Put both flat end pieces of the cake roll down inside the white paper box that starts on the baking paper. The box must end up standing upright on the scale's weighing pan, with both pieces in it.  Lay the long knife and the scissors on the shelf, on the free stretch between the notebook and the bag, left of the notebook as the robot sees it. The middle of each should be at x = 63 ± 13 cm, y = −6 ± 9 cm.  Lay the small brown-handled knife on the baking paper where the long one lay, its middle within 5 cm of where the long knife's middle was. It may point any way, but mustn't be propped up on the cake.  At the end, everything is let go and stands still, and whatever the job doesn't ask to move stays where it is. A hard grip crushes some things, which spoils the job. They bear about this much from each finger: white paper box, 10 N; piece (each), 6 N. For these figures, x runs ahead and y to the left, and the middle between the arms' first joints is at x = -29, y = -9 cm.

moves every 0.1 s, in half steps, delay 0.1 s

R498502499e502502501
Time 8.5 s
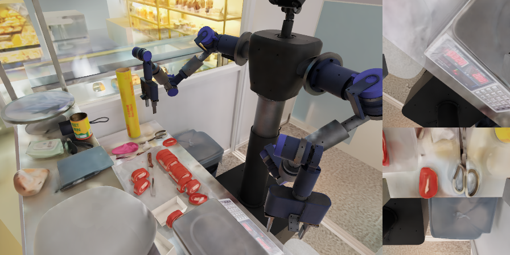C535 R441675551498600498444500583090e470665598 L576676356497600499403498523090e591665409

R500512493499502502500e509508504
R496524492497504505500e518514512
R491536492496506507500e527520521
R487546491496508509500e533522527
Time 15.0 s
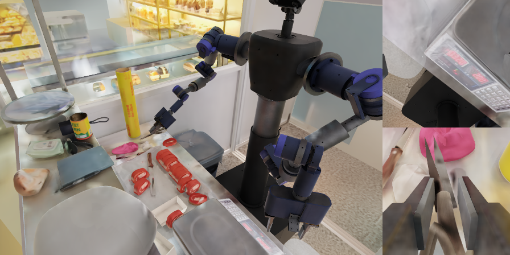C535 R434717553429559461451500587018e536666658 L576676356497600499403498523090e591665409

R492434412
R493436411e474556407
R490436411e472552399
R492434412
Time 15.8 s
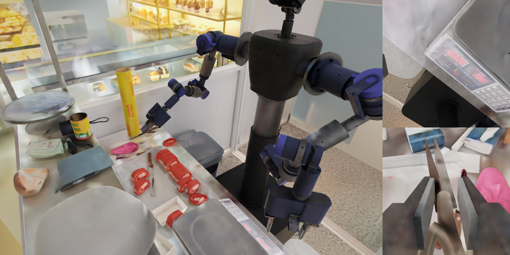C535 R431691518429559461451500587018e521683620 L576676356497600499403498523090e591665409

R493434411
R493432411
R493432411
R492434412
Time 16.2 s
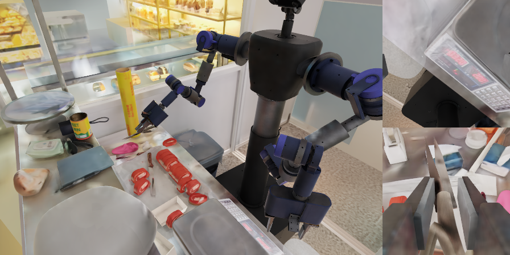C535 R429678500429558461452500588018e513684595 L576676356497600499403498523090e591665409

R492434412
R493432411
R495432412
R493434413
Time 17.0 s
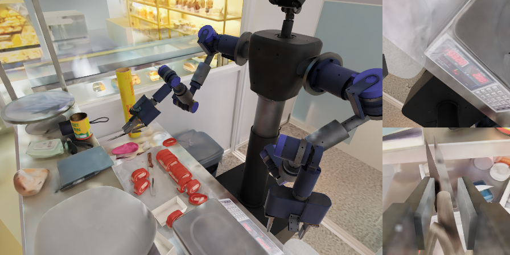C535 R426651463429559461452500588017e501668551 L576676356497600499403498523090e591665409

R495438422
R496446432
R497470462
R500490490
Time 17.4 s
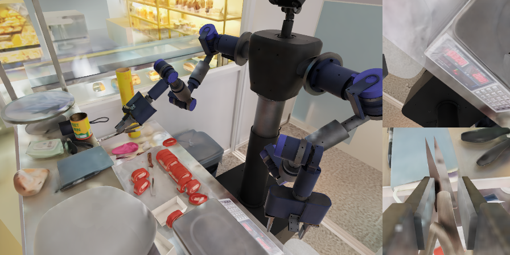C535 R425640447429558461452500587017e499657537 L576676356497600499403498523090e591665409

hold
hold
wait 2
R498500492e499496494
R494504469e499488487
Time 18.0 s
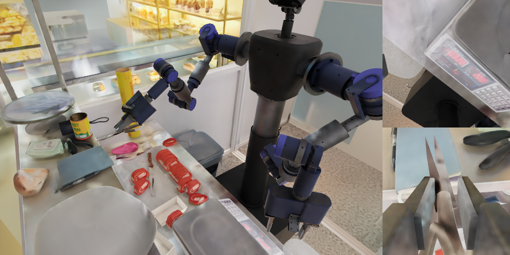C535 R425639447429558461452500588017e498655535 L576676356497600499403498523090e591665409

R487506441499496502490e497478479
R484510417499492502490e496470473
R484514402499492502490e496462466
R488518393499490504490e496456463
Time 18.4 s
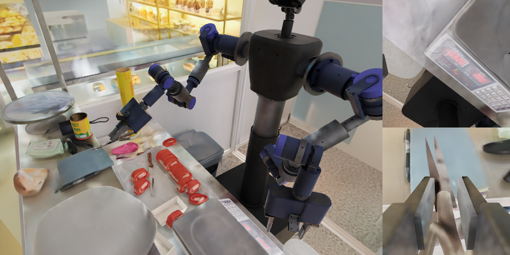C535 R421642433430558458449500586017e498650531 L576676356497600499403498523090e591665409

R493522389499488504490e496454463
R497526394499490502490e498450464
R503526403499490502490e499452466
R506526417498490503490e500458471
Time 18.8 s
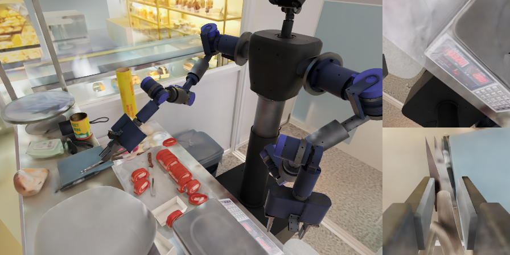C535 R419648410432556453442499582017e497640523 L576676356497600499403498523090e591665409

R508524435499492502490e501464477
R508518452500494500490e501470481
R505508472e502482489
R502502489e501496498
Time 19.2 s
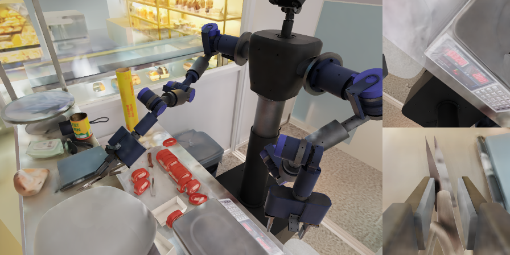C535 R421653396434555449438499578017e497633519 L576676356497600499403498523090e591665409

hold
hold
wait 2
R497510498500498500490
R492520494
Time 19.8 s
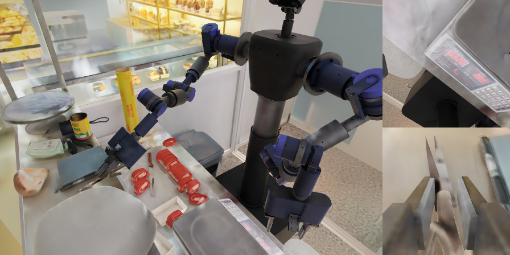C535 R421653395434555448438500578017e497632518 L576676356497600499403498523090e591665409

R493516496
R493516496
R493520493
R493520496
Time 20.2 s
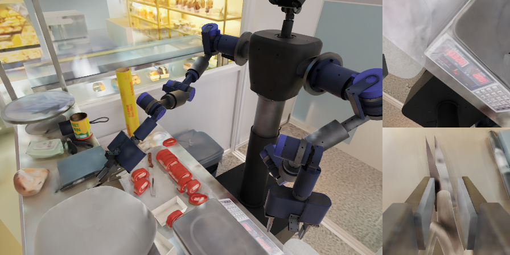C535 R421657394435555447437500578017e497631518 L576676356497600499403498523090e591665409

R493514496
R497508498499500502519
R498500499499500502519
R498498499500500500510
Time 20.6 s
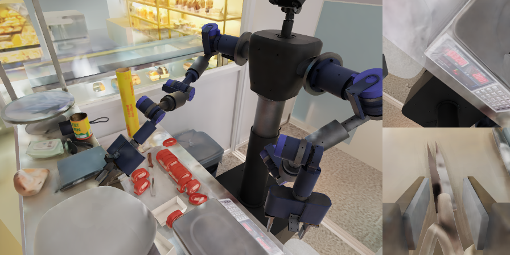C535 R420659393435554447437500578036e497631518 L576676356497600499403498523090e591665409

hold
hold
hold
R501480506
R505458511
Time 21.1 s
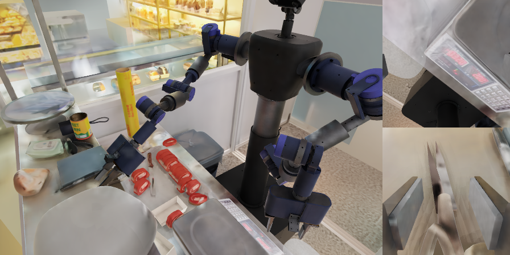C535 R420659393435554447437499578036e497632518 L576676356497600499403498523090e591665409

R516450533501484498510
R525450556503472499510
R525458570502472497500
R528452572502472497500
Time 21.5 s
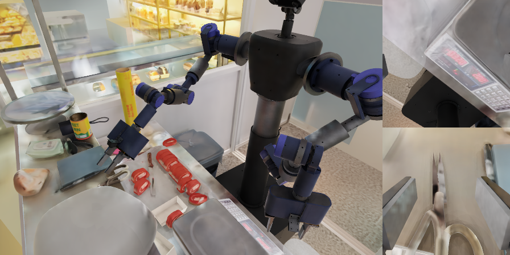C535 R425646403445556438424498565046e494641525 L576676356497600499403498523090e591665409

R527448574502472497500
R527450574504470498500
R524454565503474499500
R521460555501480498500e487508515
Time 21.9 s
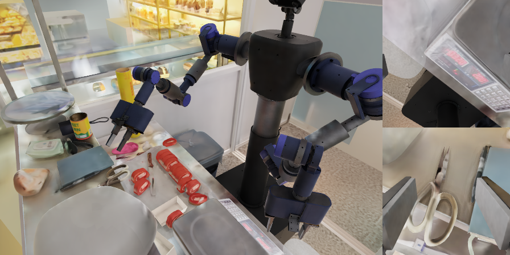C535 R432634418460558429412498547046e490647533 L576676356497600499403498523090e591665409

R509480530501490498500e499502504
R500496507
hold
hold
